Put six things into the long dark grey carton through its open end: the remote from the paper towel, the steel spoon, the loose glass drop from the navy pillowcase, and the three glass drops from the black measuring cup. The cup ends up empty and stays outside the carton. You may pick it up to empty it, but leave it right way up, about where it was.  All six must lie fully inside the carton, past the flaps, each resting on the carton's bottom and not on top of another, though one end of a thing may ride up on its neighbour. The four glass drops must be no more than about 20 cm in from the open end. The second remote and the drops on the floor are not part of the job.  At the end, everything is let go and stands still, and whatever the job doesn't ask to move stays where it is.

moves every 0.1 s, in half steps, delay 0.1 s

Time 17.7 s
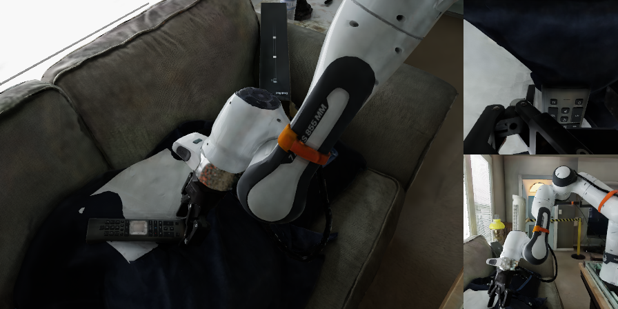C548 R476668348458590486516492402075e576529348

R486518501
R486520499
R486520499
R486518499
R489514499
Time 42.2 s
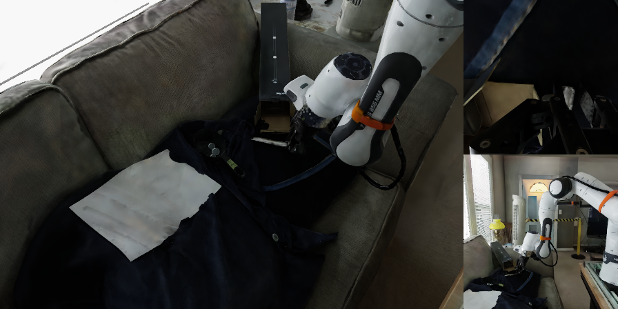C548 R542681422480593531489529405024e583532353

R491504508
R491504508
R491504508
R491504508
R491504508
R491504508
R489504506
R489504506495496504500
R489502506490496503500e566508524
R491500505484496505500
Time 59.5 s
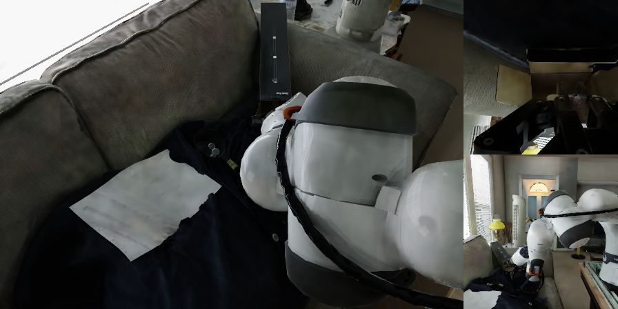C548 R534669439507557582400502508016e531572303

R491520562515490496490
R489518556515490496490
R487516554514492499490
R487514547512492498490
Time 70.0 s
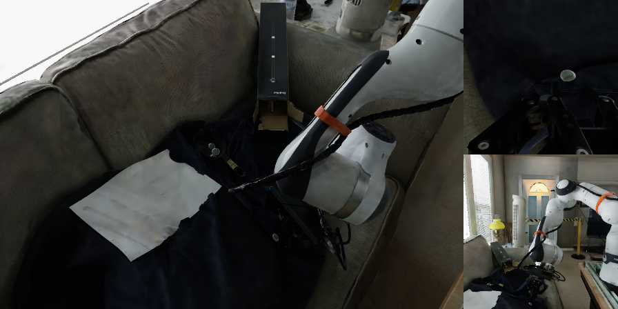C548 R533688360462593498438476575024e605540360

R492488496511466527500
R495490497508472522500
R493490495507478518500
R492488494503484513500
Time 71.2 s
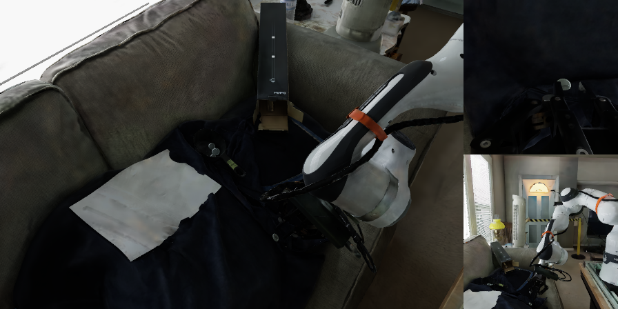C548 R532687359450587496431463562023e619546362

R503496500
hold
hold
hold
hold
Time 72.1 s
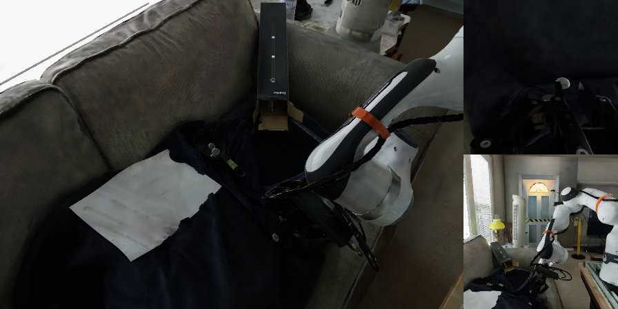C548 R532687359450587496430463562023e620545361

hold
R497508500
R494512499
R492518499
R490522500
R490528503
R489532506
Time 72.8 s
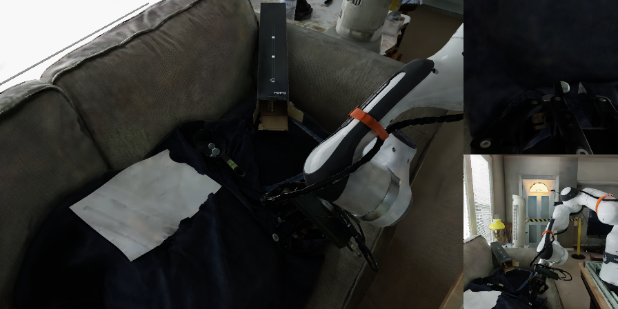C548 R531687358450587495430463561023e618546362

R489536506
R488540504
R488540504
R487542506
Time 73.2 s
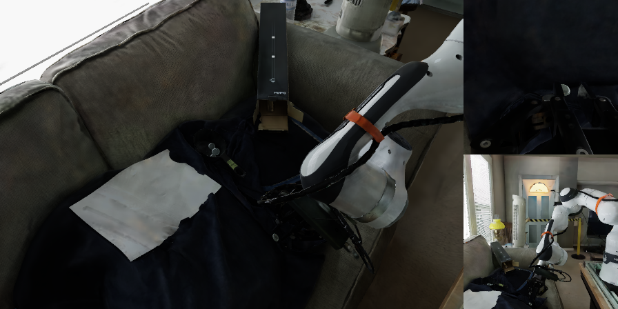C548 R530689358451587495429464561023e617547362

R487542506
R487542506
R489536506
R494532505
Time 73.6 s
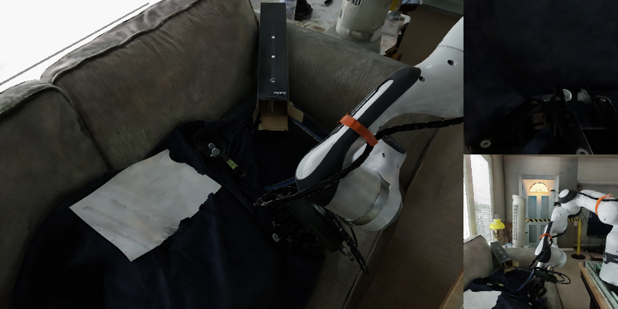C548 R528691358450587494430464561023e616549363

R498526507
R499524508
R501524507
R501522507
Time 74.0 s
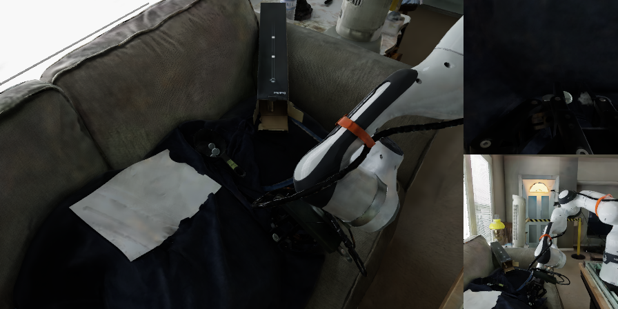C548 R528692358450587494430464561023e615551363

R499520506
R498516504
R497508503
R498502501
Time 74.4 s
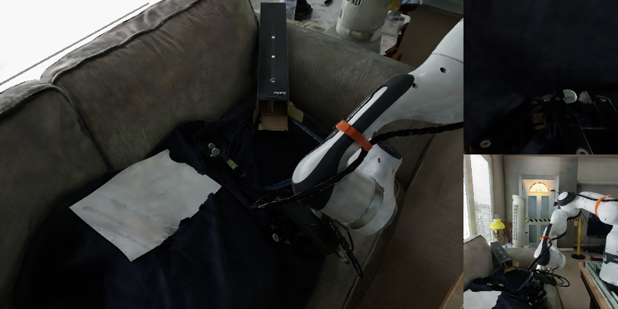C548 R528695358451587495431464563023e615553363

hold
R500500500
hold
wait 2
R500500500500500500477
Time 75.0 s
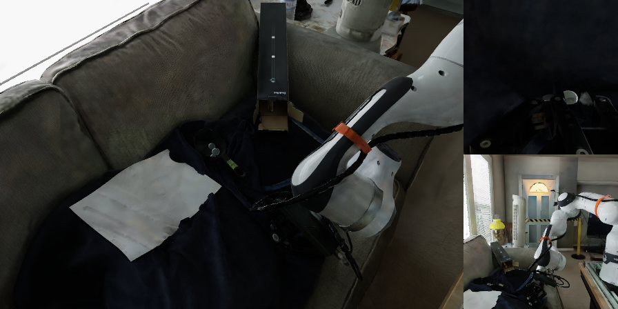C548 R528695358451587496431464562023e615554364

R500500500500500500477
R500500500500500500479
R497500500498500501483
R497500500498500501483
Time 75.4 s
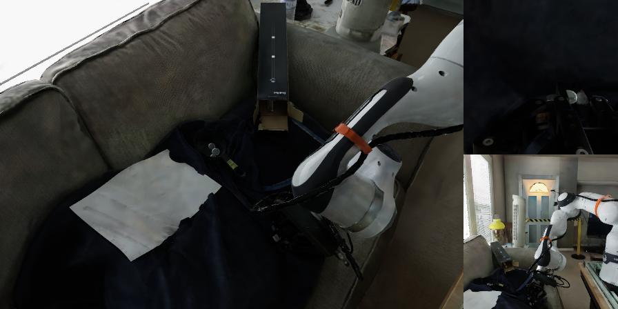C548 R528695358451587496431464562017e615554364

R497500500498500501483
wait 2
R500496500
R503490500
R508482501
R514472501
R517466502
R520462502
R519464498
R516466492
R513470487
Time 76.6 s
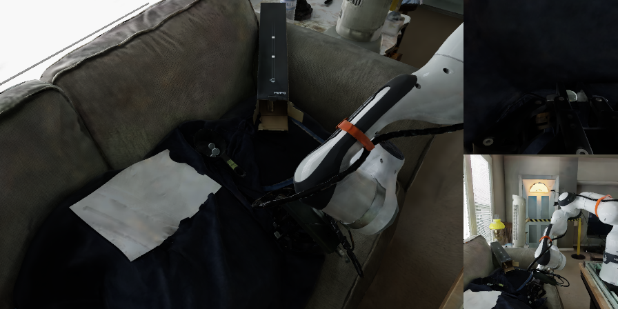C548 R529694360450587497432463563017e616553363

R511474486
R510474487
R511474488
R511476491
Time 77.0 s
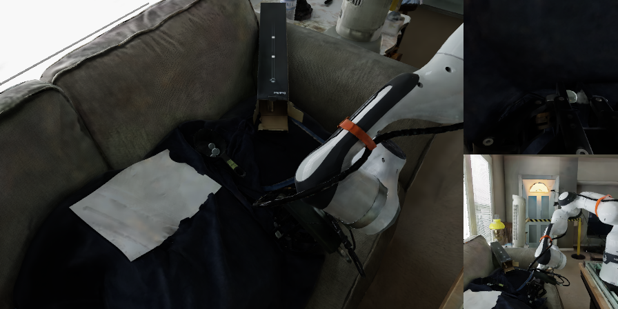C548 R529692359450587497432463563017e617552363

R511482494
R507490496
R503498497
hold
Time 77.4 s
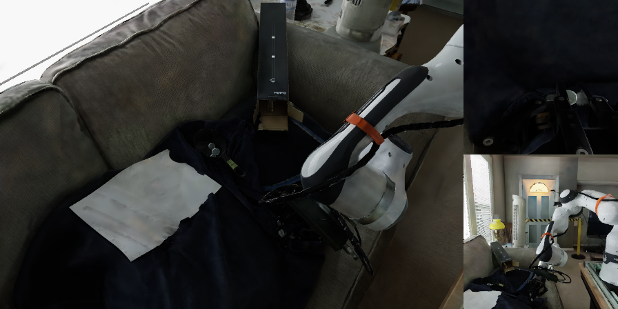C548 R531690359450587495431463562017e618549362

R496504501
R496506501
R496506501
R496506501
R496506501
R496506501
R496506501
R494506502
R495504504
R495504504
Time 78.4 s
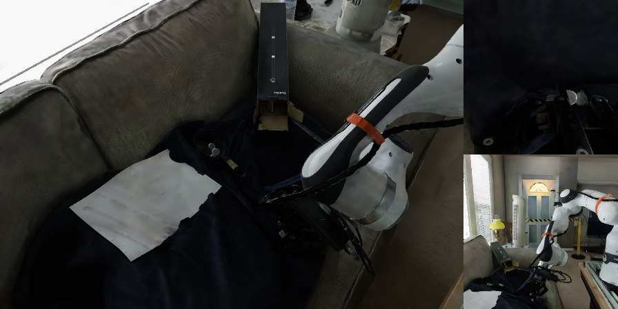C548 R531690358450587495431464562017e618549362

R497502503
hold
hold
hold
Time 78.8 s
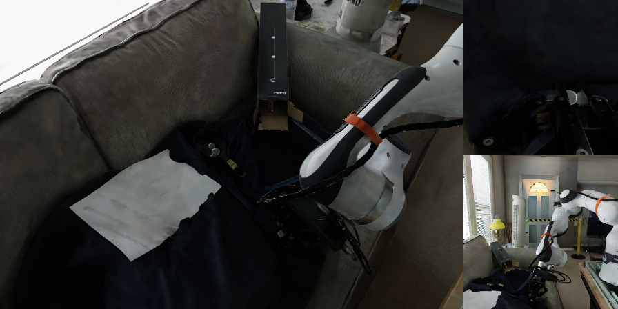C548 R530690358450586495431464563017e617547362

hold
R504490502
R505482503
R516450513498498491490
R526422523495496484490
R536392551490488469490
R543370576487480456490
R539376615498474447490
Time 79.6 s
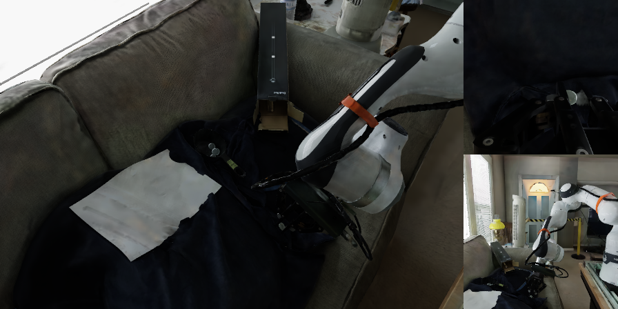C548 R532684362457589487427474563017e608534356

R526392611507480455490
R510402629516478456490
R511434630527476457490
R526468652540472454490
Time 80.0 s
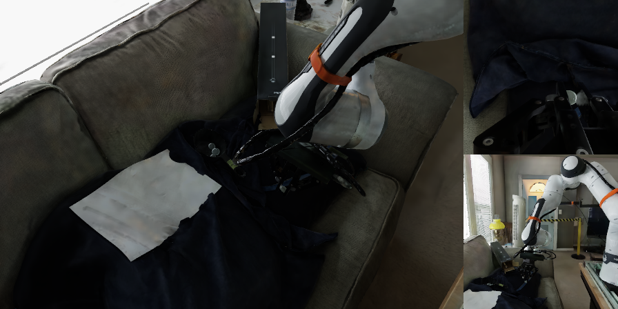C548 R532670379476596489417486554017e586513340

R527484656555474453490
R523492649564476455490
R517496638574478458490
R510500629578480460490
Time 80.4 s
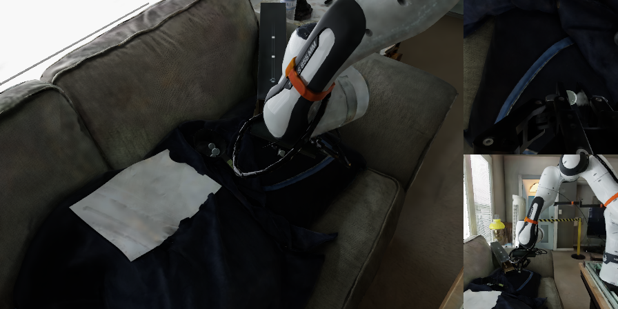C548 R533664403499598518409492540017e565514326

R509504622580482458490
R509502625582482459490
R511508630581484460490
R512512638579486464490
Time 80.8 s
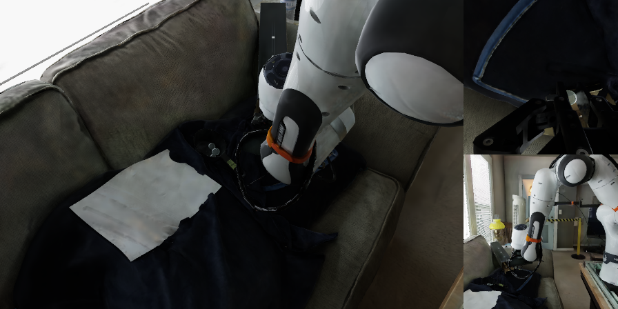C548 R533663414513587548406495533017e544527311

R516526639570488469490
R518536640563490472490
R521544627549490478490
R522544616540492483490
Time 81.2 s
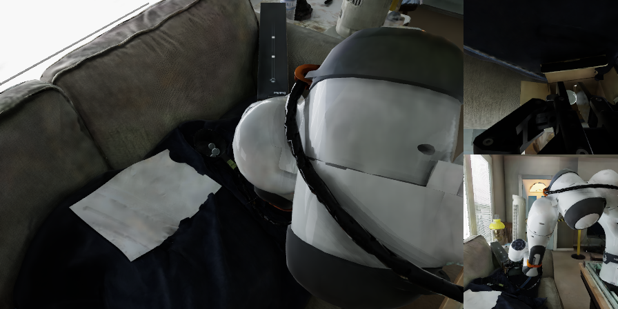C548 R534667430522564574405498530017e530560296

R520538597528492487490
R517528581520494489490
R514514561512496493490
R514506548506498495490
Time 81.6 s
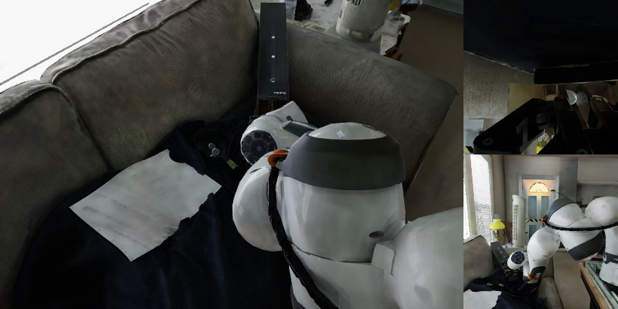C548 R535673439522554581404498527017e530579295

R516500539
R520498530
R521496526
R523498522
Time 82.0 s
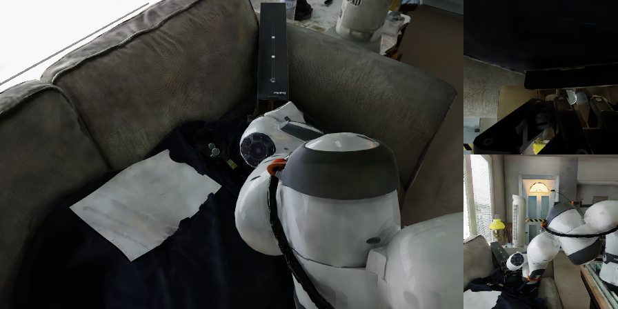C548 R534673441521553582404497526017e531583297

R525498521501500494490
R525498521501502494490
R524498519
R514500514
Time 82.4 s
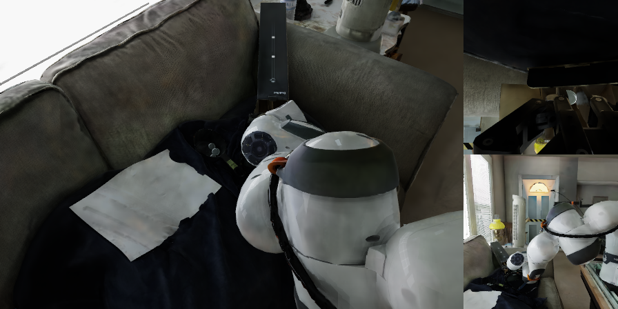C548 R536673443522552582404498527017e531583298

R506500508
hold
R497500497
R499500496
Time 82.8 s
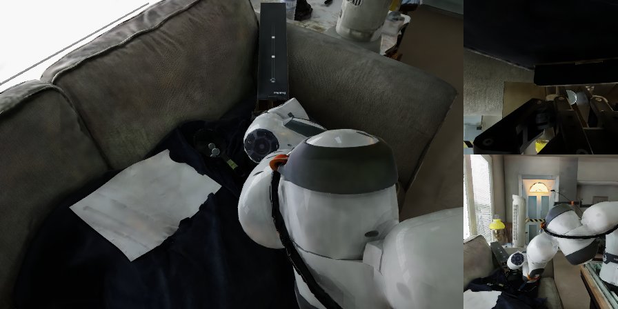C548 R537673445523552582404499527017e531584299

R499498496
R502498496
R502498496
R502498496
R499498496
R499498496
R500498497
hold
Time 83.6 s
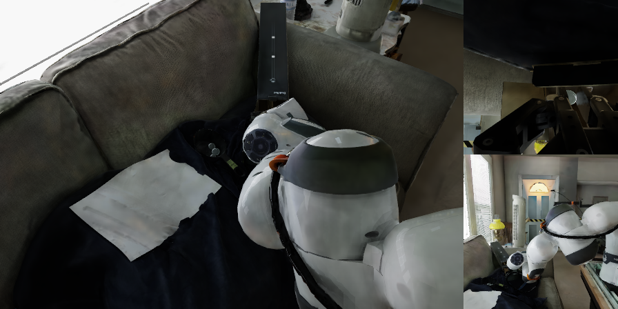C548 R536673444523552582404500527017e531584299

hold
R503498497
hold
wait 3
R498498501
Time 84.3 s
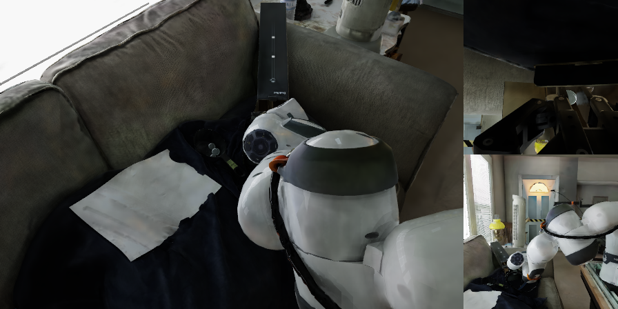C548 R537673444523552582404500527017e531584299

R500498503
R500498510
R500498516
R502498524
R502500532
R502502537
